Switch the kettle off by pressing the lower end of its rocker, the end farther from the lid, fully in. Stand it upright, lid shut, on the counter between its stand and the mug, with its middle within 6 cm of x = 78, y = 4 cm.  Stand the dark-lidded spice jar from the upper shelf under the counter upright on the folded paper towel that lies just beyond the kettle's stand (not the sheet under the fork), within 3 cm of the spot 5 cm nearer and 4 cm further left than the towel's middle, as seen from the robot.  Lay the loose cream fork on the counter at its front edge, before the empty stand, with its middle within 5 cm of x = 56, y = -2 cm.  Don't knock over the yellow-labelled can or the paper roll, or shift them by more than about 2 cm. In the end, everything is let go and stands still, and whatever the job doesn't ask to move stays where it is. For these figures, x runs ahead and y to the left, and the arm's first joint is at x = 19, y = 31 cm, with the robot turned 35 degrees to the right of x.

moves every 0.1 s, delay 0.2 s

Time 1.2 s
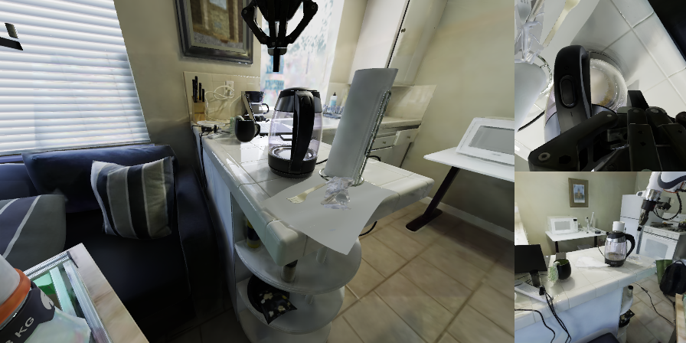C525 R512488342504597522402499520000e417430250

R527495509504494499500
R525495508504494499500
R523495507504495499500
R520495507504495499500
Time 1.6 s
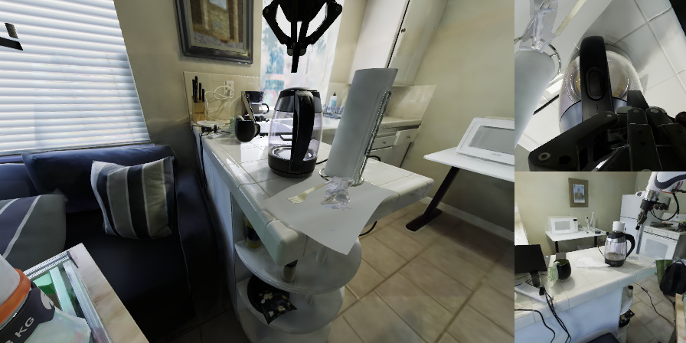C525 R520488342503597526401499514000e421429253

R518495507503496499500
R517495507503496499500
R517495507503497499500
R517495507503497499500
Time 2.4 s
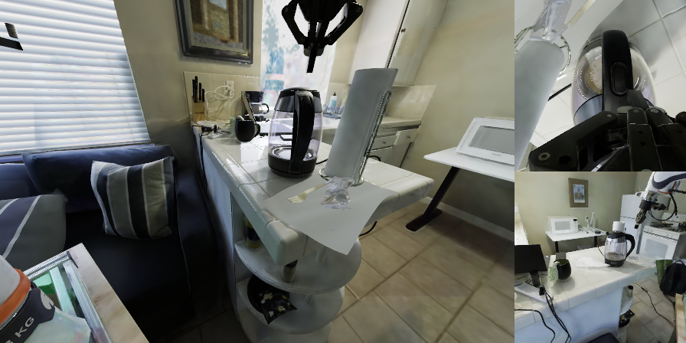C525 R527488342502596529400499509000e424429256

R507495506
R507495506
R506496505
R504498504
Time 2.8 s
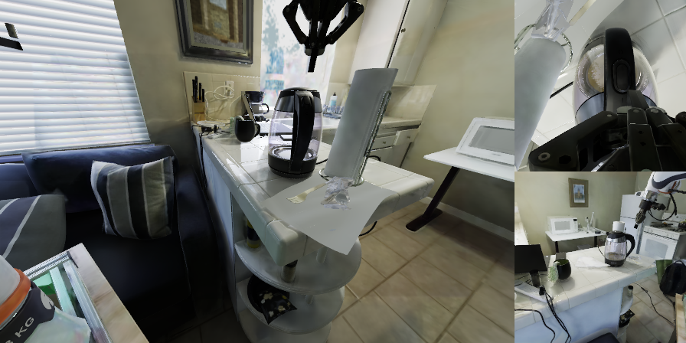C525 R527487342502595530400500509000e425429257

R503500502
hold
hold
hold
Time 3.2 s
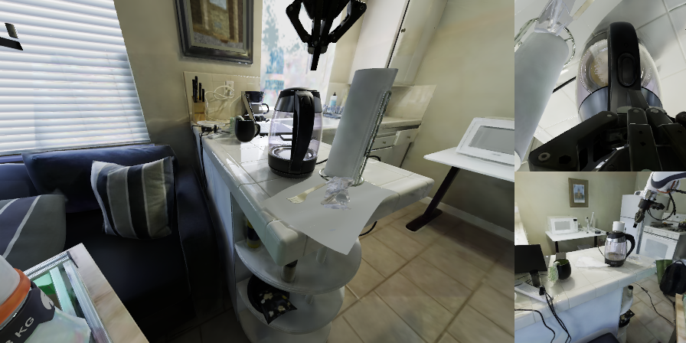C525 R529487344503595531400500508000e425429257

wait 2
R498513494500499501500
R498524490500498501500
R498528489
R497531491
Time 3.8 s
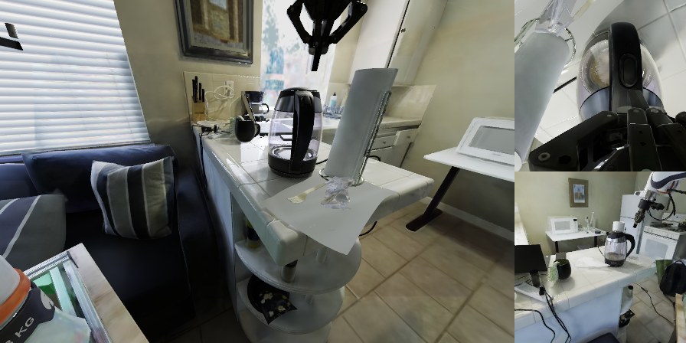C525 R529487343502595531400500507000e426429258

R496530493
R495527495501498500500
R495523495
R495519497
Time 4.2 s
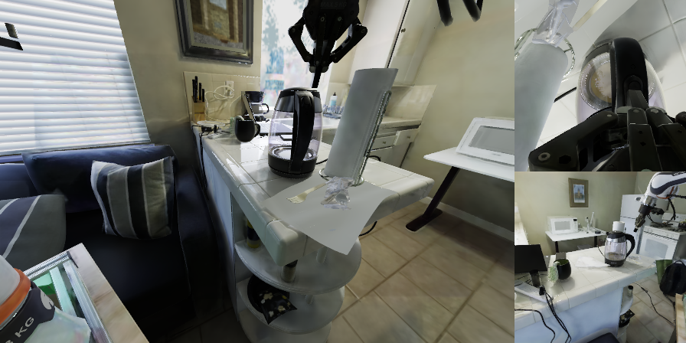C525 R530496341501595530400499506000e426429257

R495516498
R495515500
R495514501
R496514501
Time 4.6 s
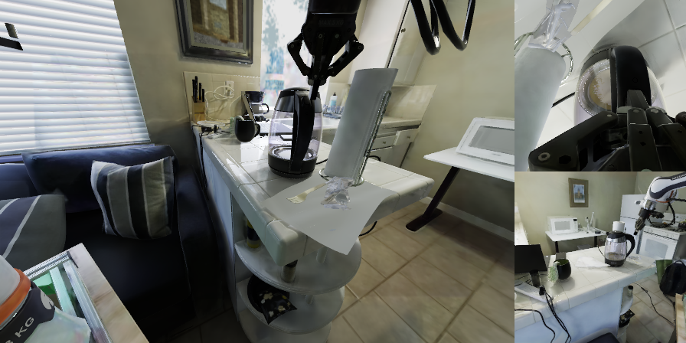C525 R530500341501595531400499505000e426429257

R496514501
R496511501
R496508500
R496507500
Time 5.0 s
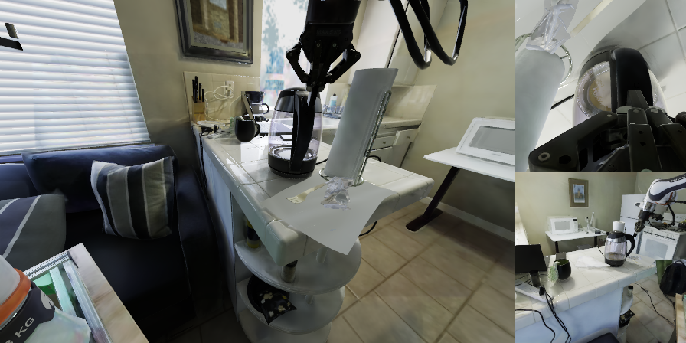C525 R530502341501595531400499505000e426429257

R496506500
R496506500
R496505499
R496503499
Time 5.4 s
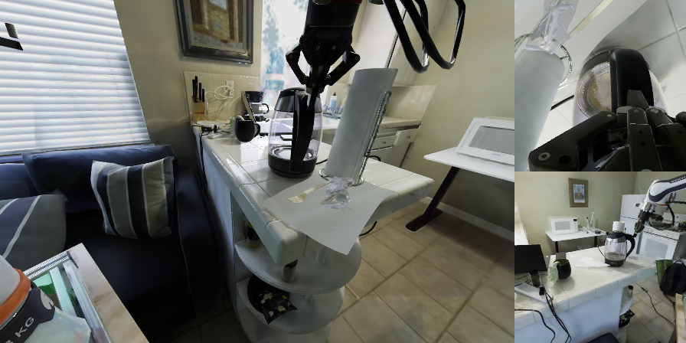C525 R530503341501595531400500505000e426429257

R496503500
R496503500
R496503499
R497503500
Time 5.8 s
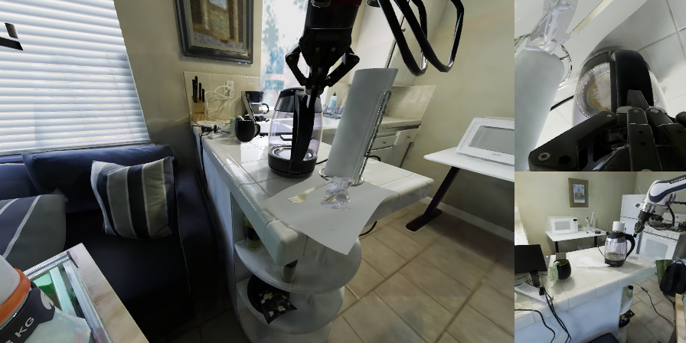C525 R529504341501595531400500505000e426429257

hold
hold
hold
R499492501499500500540
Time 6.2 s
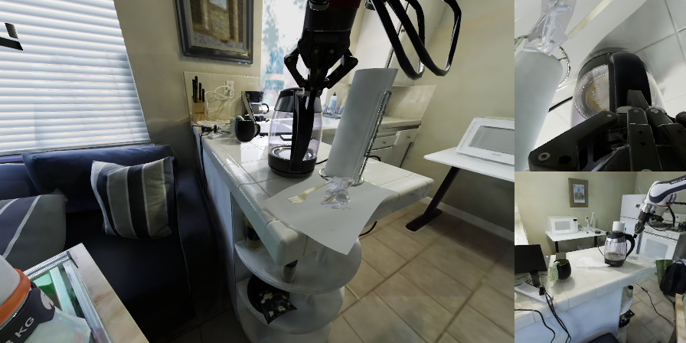C525 R529504341501595531400499505000e426429257

R499484502499500500540
R499480507499500500540
R500476512499500500540
R501481518499501501535
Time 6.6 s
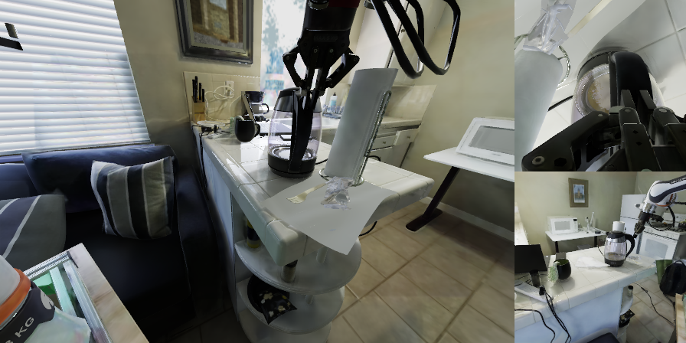C525 R529504341501595532400500504015e426429257

R503487522499502501526
R505499524499502501518
R508507523498503501509
R511509521498503501500
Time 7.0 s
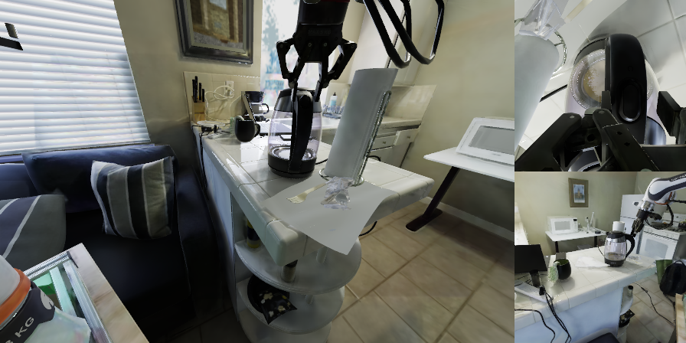C525 R527501346501595532400500503049e426429258

R512509518499503500500
R512506515499503500500
R511503513499503500500
R510500511
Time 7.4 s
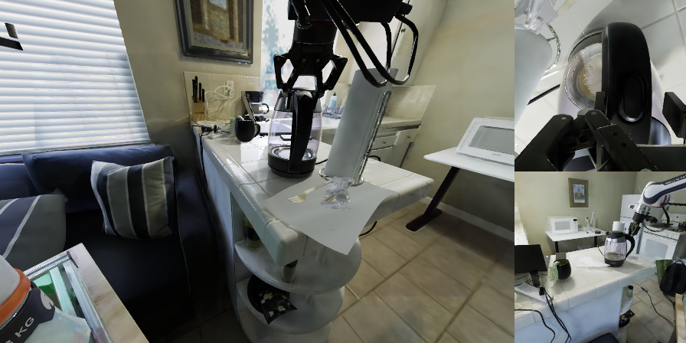C525 R527507352500595531400499502054e428428262

R510499510
R510498510
R510498510
R509498510
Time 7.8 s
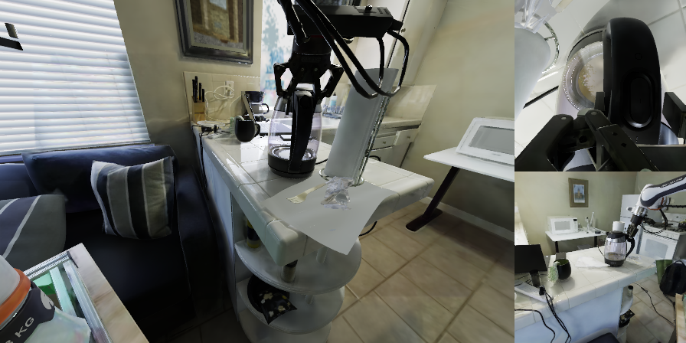C525 R527509354500595531400499503054e430428264

R509497508
R509495506
R509493505
R509492504
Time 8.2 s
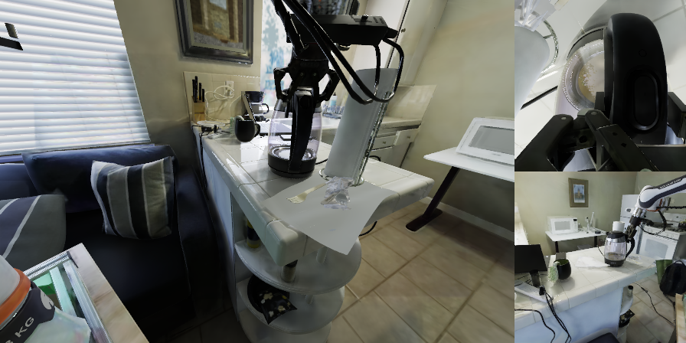C525 R527511355500595531400499503054e430429266

R508491504
R508492504
R506495503
R503498501
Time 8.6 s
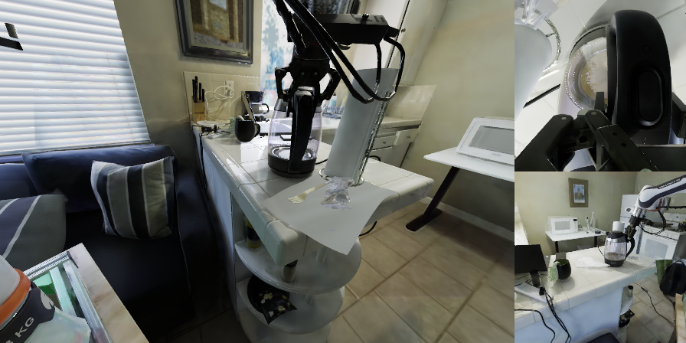C525 R528510356501595531400500504054e431429266

hold
hold
hold
hold
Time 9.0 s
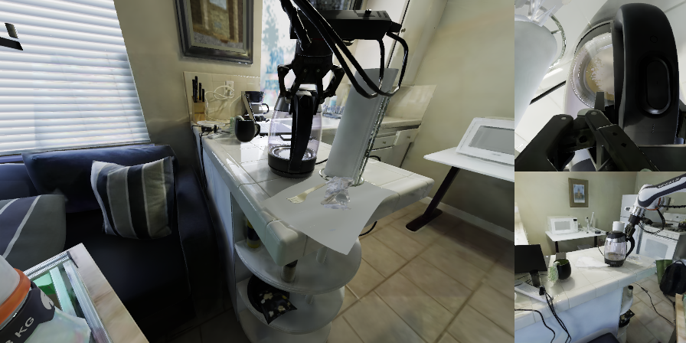C525 R529509357501595531400500505054e431429267

hold
hold
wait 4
R500499499500500500460
R500498499500500500460
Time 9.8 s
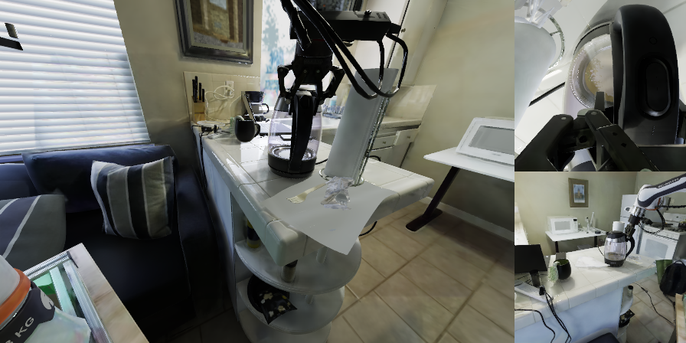C525 R529510357501595531400499505054e431429267

R500499500500500499460
R500499500500500499460
R500499501500500499464
R500499501500500499464
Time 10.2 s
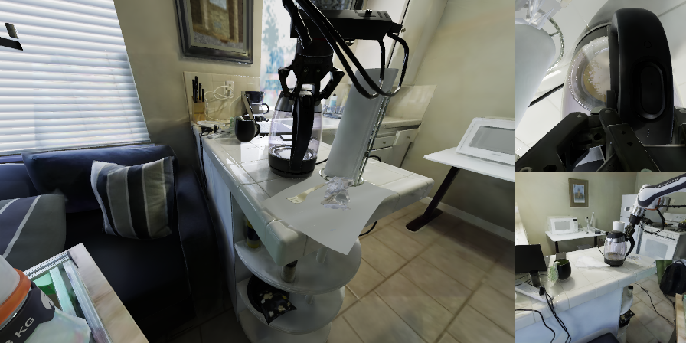C525 R529509356500595530400499505036e431429267

R500485501500500499464
R500471501
R500456500
R501442501
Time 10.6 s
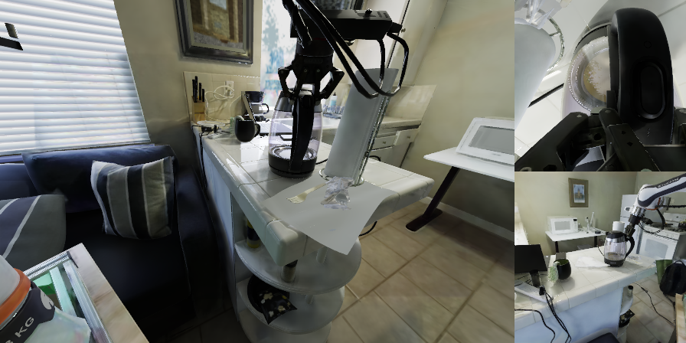C525 R529509356500596530400499505036e431429267

R498434506503501499490
R494430510504502498490
R482445519504503498490
R472461527504504498490
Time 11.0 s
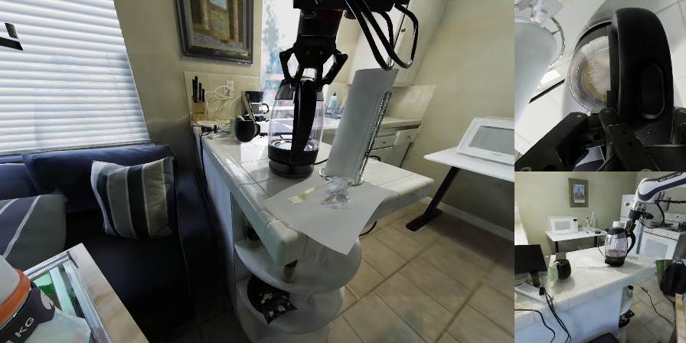C525 R529499356499596528400498505036e431429267

R465476532503505498490
R462485533503506498490
R461490532504506498490
R463491531505506497490
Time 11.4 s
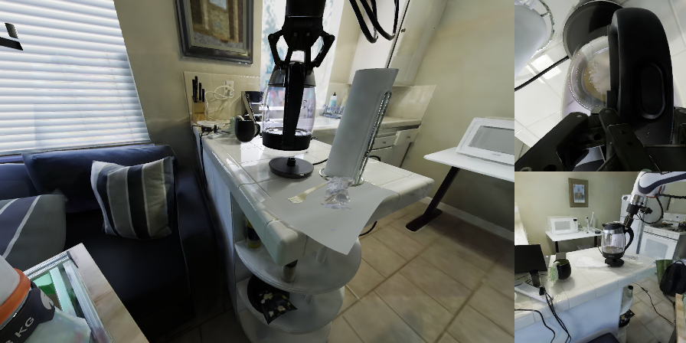C525 R520494365500596527400498510036e429428267

R474487521505505497490
R475486521506505496490
R474485522506506496490
R470487527506507496490
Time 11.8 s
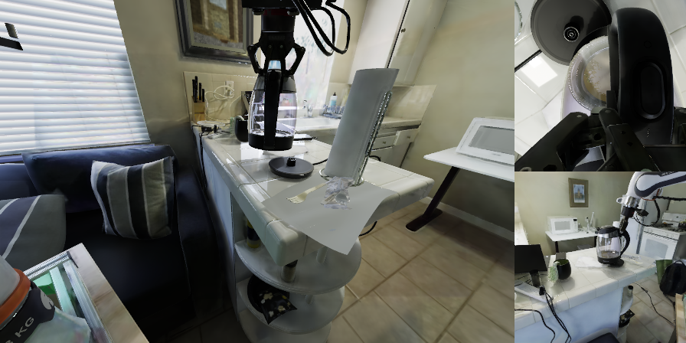C525 R511497373500597525401497514036e428428268

R475485522506505496490
R473486523506505496490
R473486524506505496490
R470487527506506496490
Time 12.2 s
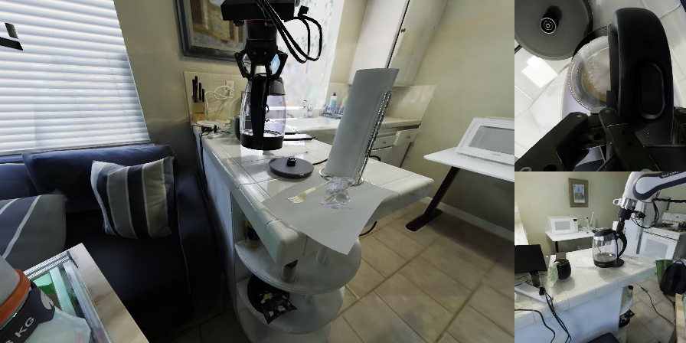C525 R501499381502597525402497519036e426428268

R477485522506505496490
R476486524506505496490
R475487526505506496490
R473489530505506496490
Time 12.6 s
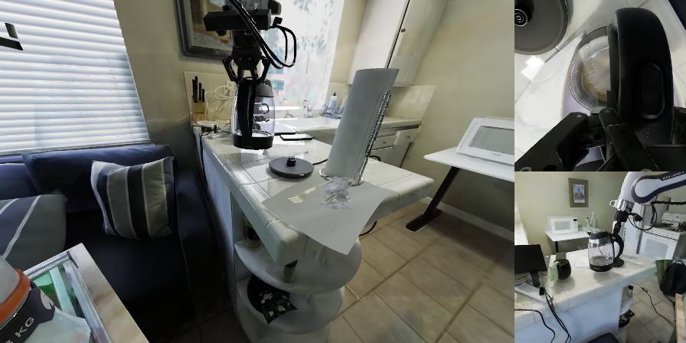C525 R492501387504597525403498523036e425428269

R480488525505505496490
R479491528506505497490
R479493530505505497490
R477495532505506497490
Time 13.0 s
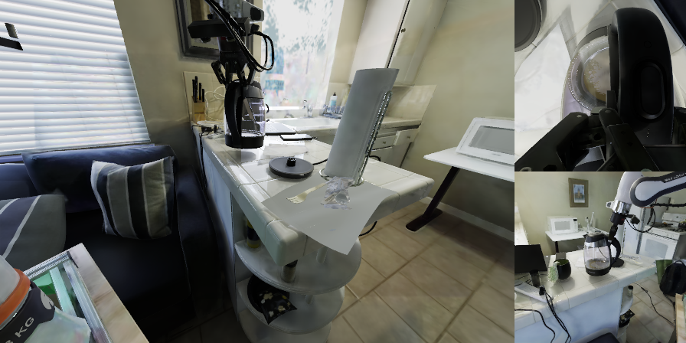C525 R483503394506597525404498528036e424428271

R484492527505505496490
R488497524505504497490
R494499520506503497490
R497501517506503497490
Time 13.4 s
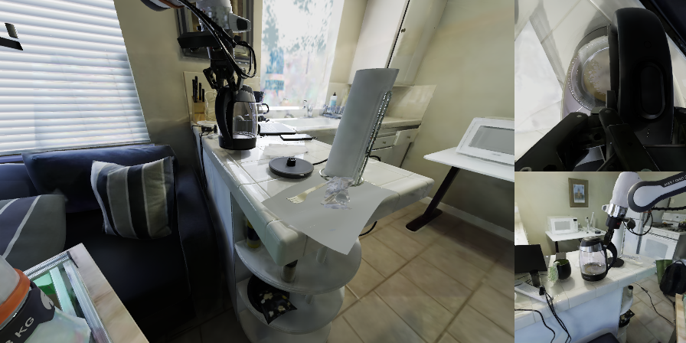C525 R476506400507597524405499532036e424428274

R500498514505502496490
R501497510505501496490
R502495509505501497490
R503494508506501497490
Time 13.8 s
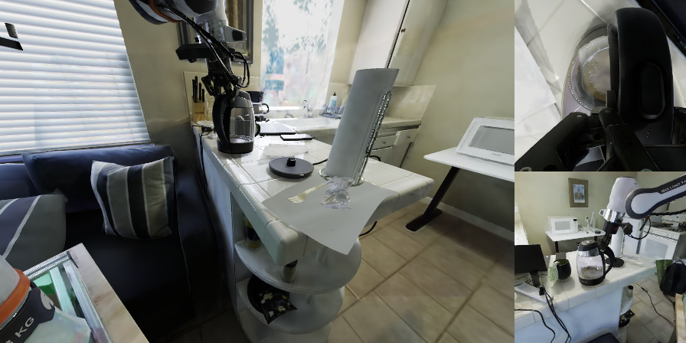C525 R473512403508597524406499534036e425429276

R503495506505501497490
R503497505505500497490
R502499504504500498490
R502501503503500498490
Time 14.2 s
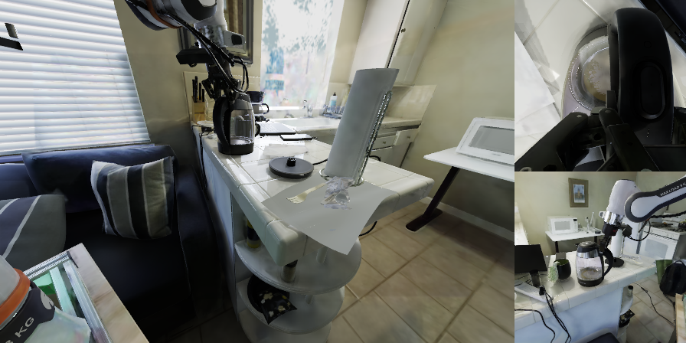C525 R473513404508596526406499535036e425429277

R502502503503500498490
R501501502503500498490
R501501502
hold
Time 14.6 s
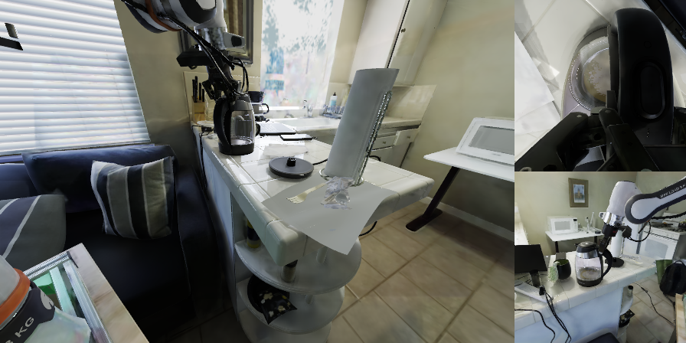C525 R473514405509596527406499535036e425429277

hold
hold
hold
hold
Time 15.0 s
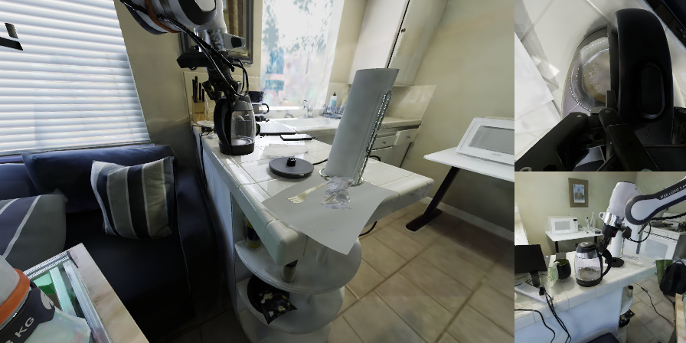C525 R473515405509596528406499535036e425429277

R501498499
R501498499
R502498498
R502498498
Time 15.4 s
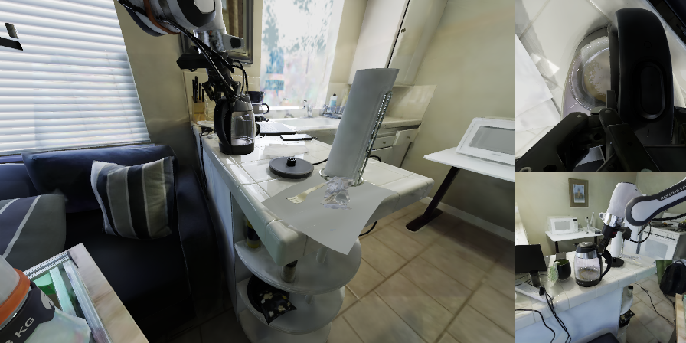C525 R473515405510595529406499535036e425429277

R502498498
R502498498500500500518
R502498498500500500518
R502498498500500500518
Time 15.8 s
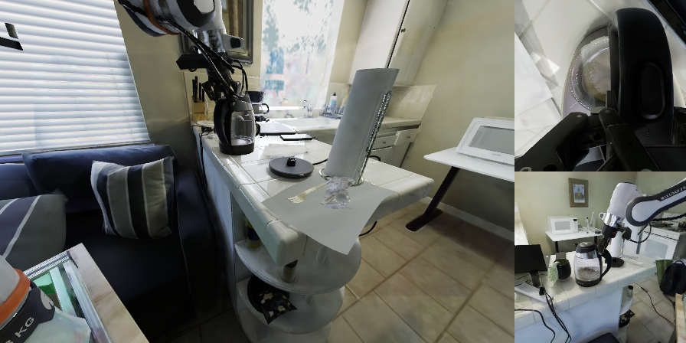C525 R473515405510595529406499535036e425429277

R500500497499500500511
R493493485
R487486474
R487480462497501502500
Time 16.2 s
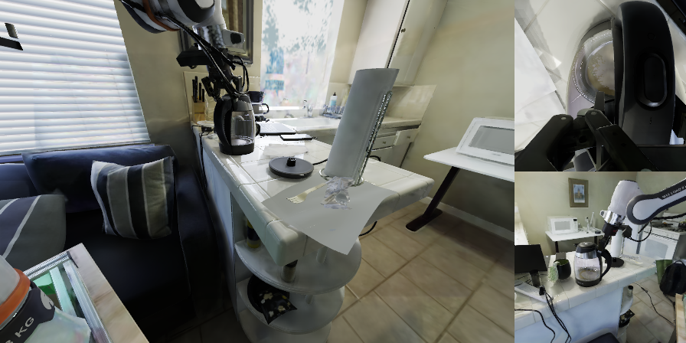C525 R474512405512594531406500535054e424428274

R489476453497502502500
R492479455498502502500
R504493457498504502500
R514506458498506502500
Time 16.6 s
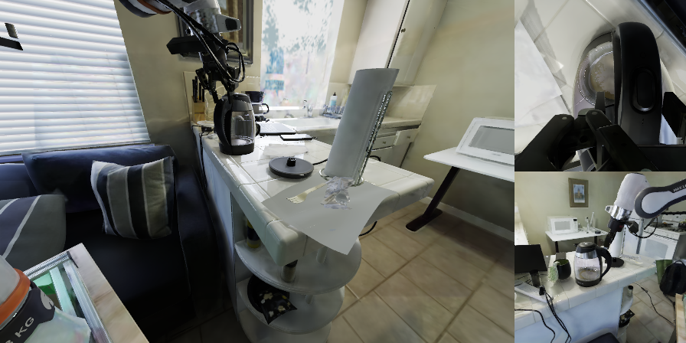C525 R472504396512595530407500536054e421428267

R524516459497507503500
R520516469497506503500
R522516471497505503500
R524516472497505502500
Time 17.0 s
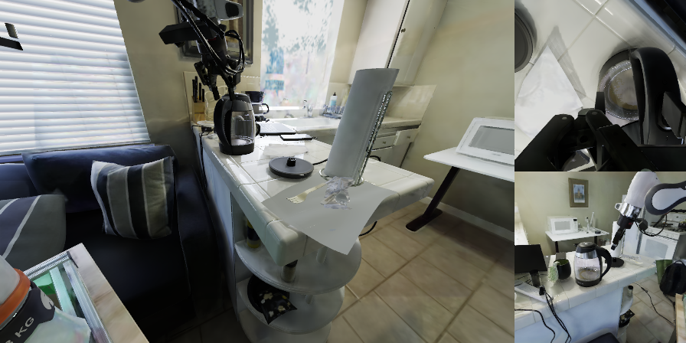C525 R478505384513595528409500542054e418429259

R528518469497506502500
R522515475498505502500
R523515474499505502500
R525516474499505502500
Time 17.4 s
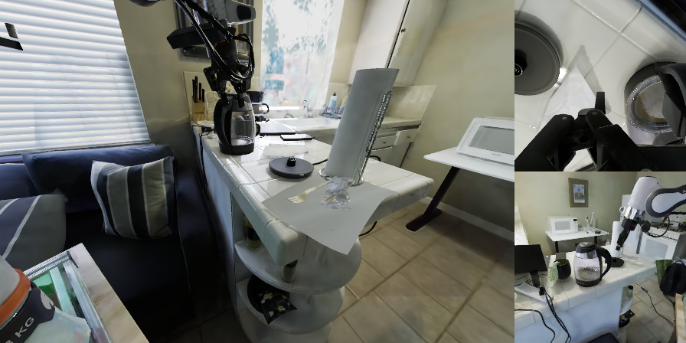C525 R485509377514596525412500548054e417429257

R529517470499505502500
R524515476499504502500
R525515476499504502474
R526516475499504501474
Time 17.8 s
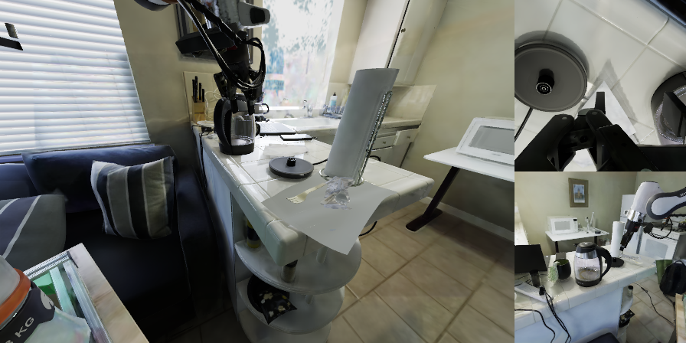C525 R493512369515596523416500554054e417429256

R530517472499505501477
R524515477499503501486
R525516477499504502495
R527517476499504502500
